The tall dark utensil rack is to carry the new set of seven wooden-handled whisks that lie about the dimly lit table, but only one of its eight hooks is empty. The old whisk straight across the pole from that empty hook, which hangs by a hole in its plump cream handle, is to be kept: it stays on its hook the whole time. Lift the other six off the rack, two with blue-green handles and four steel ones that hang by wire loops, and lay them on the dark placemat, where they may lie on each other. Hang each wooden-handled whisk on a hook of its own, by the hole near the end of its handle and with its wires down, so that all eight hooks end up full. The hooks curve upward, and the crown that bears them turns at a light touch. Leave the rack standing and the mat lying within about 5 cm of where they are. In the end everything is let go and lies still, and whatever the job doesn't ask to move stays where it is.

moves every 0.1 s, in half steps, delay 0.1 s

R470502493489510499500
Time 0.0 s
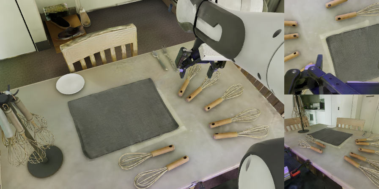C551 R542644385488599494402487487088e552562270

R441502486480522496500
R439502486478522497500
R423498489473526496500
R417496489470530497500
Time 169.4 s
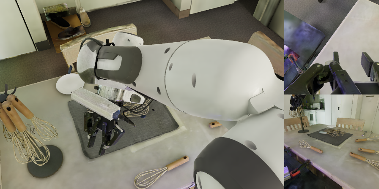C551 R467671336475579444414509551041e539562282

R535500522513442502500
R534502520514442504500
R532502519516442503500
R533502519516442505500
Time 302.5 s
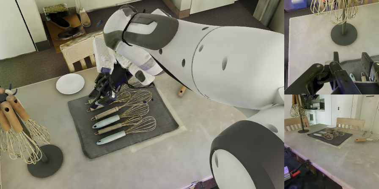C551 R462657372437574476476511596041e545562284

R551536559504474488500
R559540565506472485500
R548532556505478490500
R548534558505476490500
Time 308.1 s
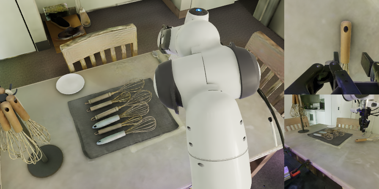C551 R552712451502600503413501549041e534597341

R501510508
R502504506
hold
hold
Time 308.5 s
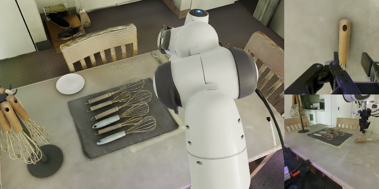C551 R552714452502600503412500548041e534599342

R501496497
R501498496
R503498495
R503498495
R501498496
R500498494
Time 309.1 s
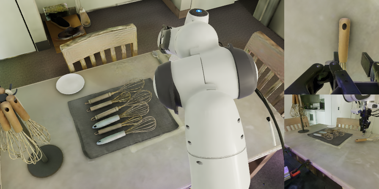C551 R552713453502600503412500548041e534599343

R498498494
R498500494
R503528501501500497500
R508556510505500496500
R508564512507500496500
R507574516509500495500
R505572515507500496500
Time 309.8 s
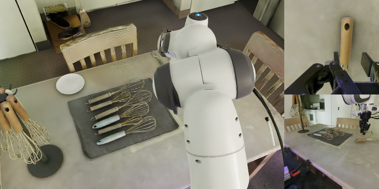C551 R554720453504600504412501548041e533602344

R501564515508498498500
R499554515506498498500
R497540518506498500500
R497532518
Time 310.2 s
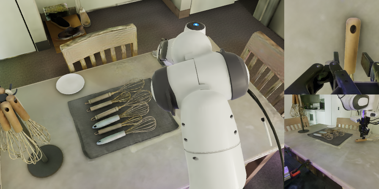C551 R554728453505600505412502548041e533606346

R496528520
R496526520
R496528520
R496528520
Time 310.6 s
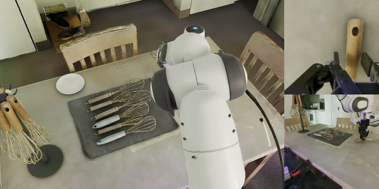C551 R555731453505600506412502548041e533608347

R498528520
R498524520
R495518518
R495512518
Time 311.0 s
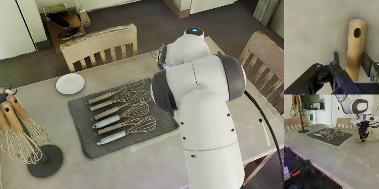C551 R555734453506600506412502548041e533610348

R495508518
R495508518
R495508516
R496508514
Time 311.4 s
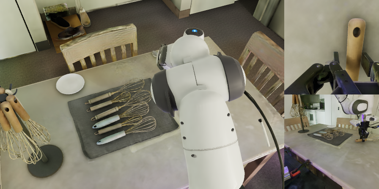C551 R554734455505600507412501548041e533610348

R499506509
R499504504
hold
hold
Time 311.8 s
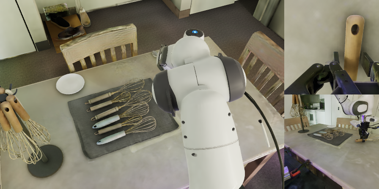C551 R554735456504600508412500548041e534611349

hold
R499498498500500500460
R499498498500500500460
R499498498500500500462
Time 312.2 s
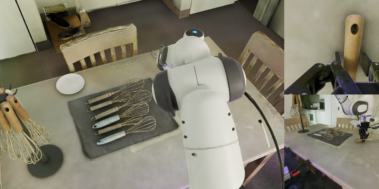C551 R554735456504600508412500548028e534611349

R499498498500500500472
R499498498500500500476
R499498498500500500476
R499498498500500500476
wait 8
R497452497
R494406496
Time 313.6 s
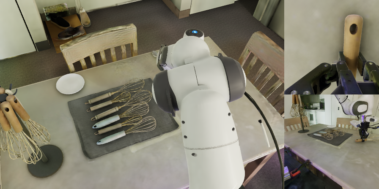C551 R554735456504600508412500548023e534610348

R480366483492502502490
R467344462480506504490
R448346439473508507490
R439356429470512506490
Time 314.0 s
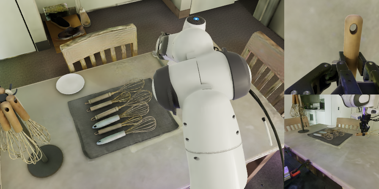C551 R549716456500600505412497548023e533602344

R426374423468514506490
R421390419468514504490
R416400416470514504490
R414404419469514502490
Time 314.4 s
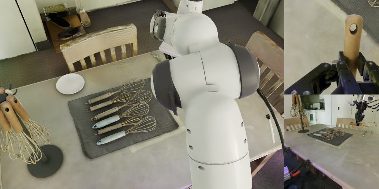C551 R534698446492599493414497551023e532593337

R412404417469514502490
R411402420470514504490
R409400422470514504490
R407400423470514506490
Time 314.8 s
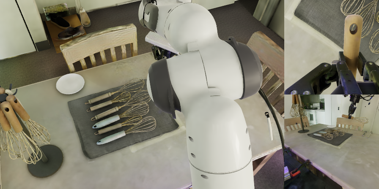C551 R519684435487597480416500554023e530588333

R406400424471516507490
R404400424471516507490
R402400425471516507490
R402400425471516507490
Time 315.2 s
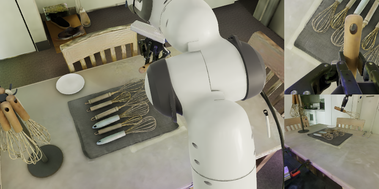C551 R503670425480593469419502558023e529584329

R402400425471516509490
R402400427471514509490
R402404425471514507490
R399408424471514507490
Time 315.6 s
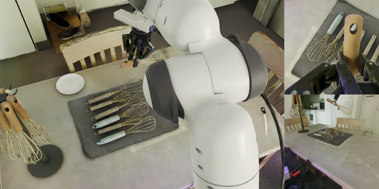C551 R487656415471587459421502561023e528582326

R407424429474514504490
R418438436476512504490
R428448440478512503490
R453464454481510500490
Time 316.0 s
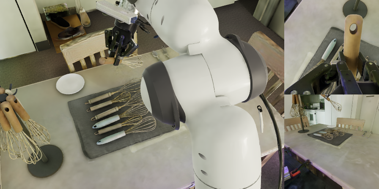C551 R472647406464580453423503564023e527580324

R453470454481510500490
R448472450481510500490
R436472441480510502490
R452478448481508500490
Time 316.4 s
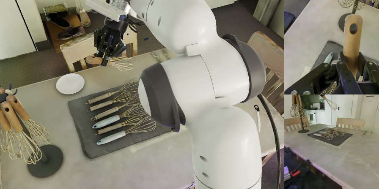C551 R462643401459576449425504566023e525580322

R450482443481508500490
R445486442481510500490
R436488434480510502490
R452490448483510499490
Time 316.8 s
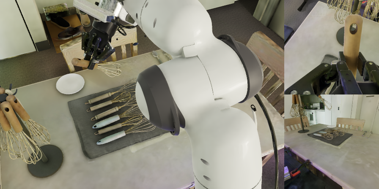C551 R453641394456571445425505566023e524579321

R448494450484510501490
R441496450484512501490
R431498445484514503490
R447498454487512500490
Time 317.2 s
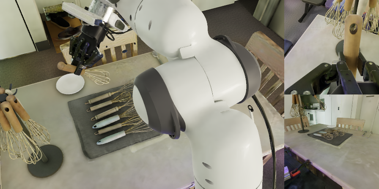C551 R443640387452565441426506567023e523578319

R445498453485512501490
R441496450484512501490
R436496447484512503490
R448498456485510501490
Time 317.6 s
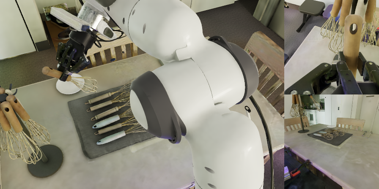C551 R433640380448560439428507569023e521577317

R455498458491510497490
R463498464492508496490
R466496467494508494490
R471496469494508494490
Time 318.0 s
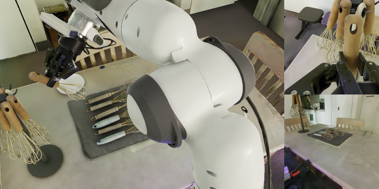C551 R426641375446557438428507569023e520577316

R477496474494508494490
R482496478494508494490
R486496482496506493490
R486496483496506493490
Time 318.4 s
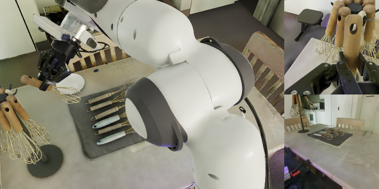C551 R422641372446557438428508569023e519576314

R486498483496506495490
R486498483496506495490
R489498487494508494490
R495498491496506493490
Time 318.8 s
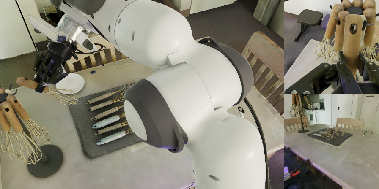C551 R420641371446556438428507569023e519576314

R500498494496506493490
R501496496496506493490
R501496496496506493490
R501496496496506493490
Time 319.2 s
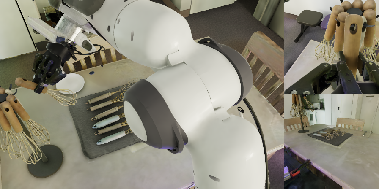C551 R420640370446556438429508570023e519576313

R501498496496506495490
hold
hold
hold
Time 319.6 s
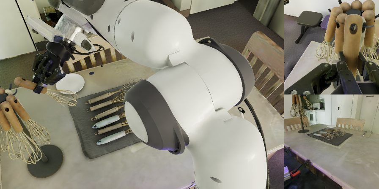C551 R420640370446557438431511571023e519575313

hold
hold
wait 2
R501502497500506500490
R501504496500512500490
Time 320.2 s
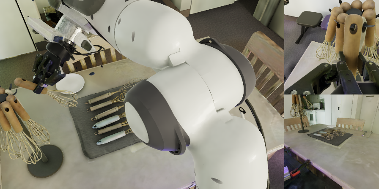C551 R420640370445557439431511572023e520575312

R499504492500510500490
R501502489500506500490
R499502490
R496504493
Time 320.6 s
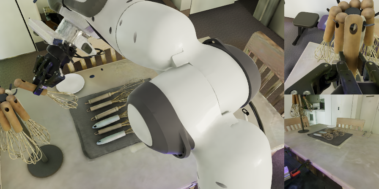C551 R419641369443557441434511574023e521574310

R494506494
R492508494
R489512493
R487514492
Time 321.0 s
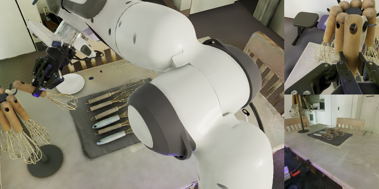C551 R419642368443557441434511575023e520573310

R484514490
R484516490
R482514491
R482514491
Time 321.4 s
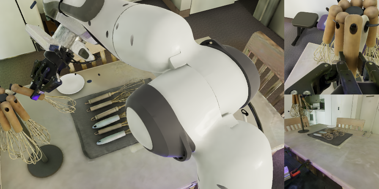C551 R417644366443557441435512575023e520573309

R485512494
R485512494496500508490
R484512495492498513490
R484512495489498518490
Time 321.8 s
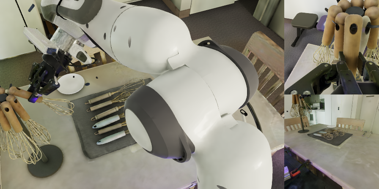C551 R415645365441555441436512575023e519574309

R487514498490496522490
R492512501494496519490
R496508501496494514490
R498504501497494509490
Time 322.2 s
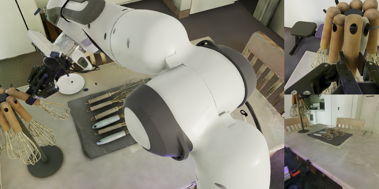C551 R414647364437549440436511576023e519574310

R498500501498494507490
R498498501498494507490
R498500501500494506490
R500500500499494504490
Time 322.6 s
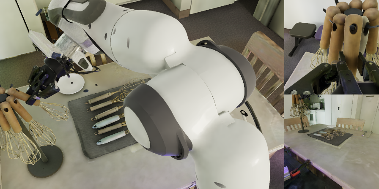C551 R413647364436548439435510576023e519574311

R500500500499494503490
hold
R497498503
R497498505
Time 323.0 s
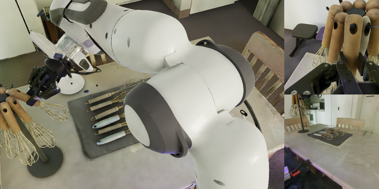C551 R414647364437546438433509574023e519575312

R497498505
hold
hold
hold
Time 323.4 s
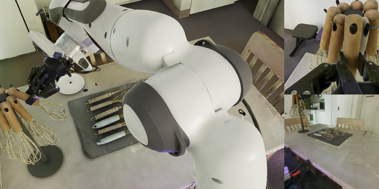C551 R413647365437546437433509574023e519576312

hold
hold
R504502499499502498514
R504502499499502498510
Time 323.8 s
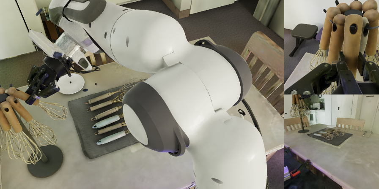C551 R413647365437546437433509574023e519576312

R504502499499502498510
hold
hold
hold
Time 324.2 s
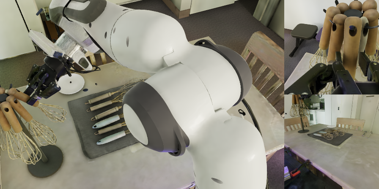C551 R413647365437546438433509574034e519576312

hold
hold
hold
hold
hold
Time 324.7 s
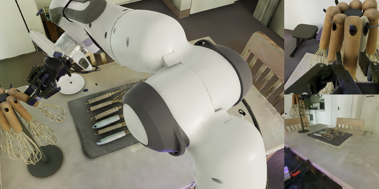C551 R413647365437546437433510574034e519576312

R511496507
R518492517
R533488531
R545484540
R553460546501498502526
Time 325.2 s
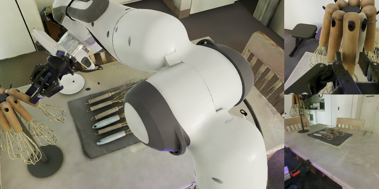C551 R417647368436547439435510575034e520575313

R557438546501496502526
R558420548501496502523
R558410548502496499514
R540434533502496499505
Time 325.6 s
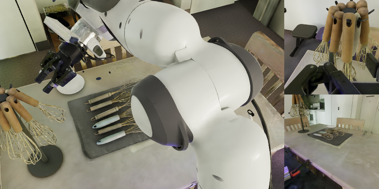C551 R426637375436546439435509575060e523575314

R521460520
R504486507
hold
hold
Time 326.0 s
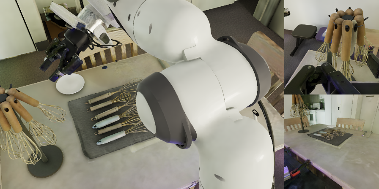C551 R429632377436546439435509575060e524574314

hold
R495500504
R495500504
R496502506
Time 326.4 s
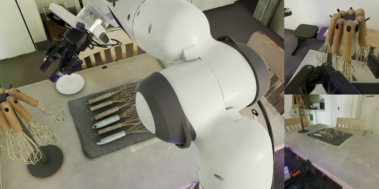C551 R428632377437546438434509574060e524575314

R497502503
hold
hold
hold
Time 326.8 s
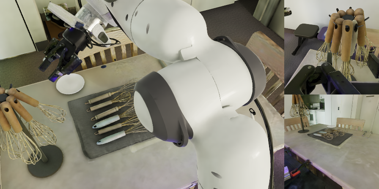C551 R428633377437546438433509574060e523575315

hold
hold
hold
hold
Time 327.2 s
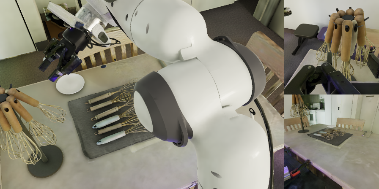C551 R428633377437546438433509574060e523576315

hold
hold
hold
hold
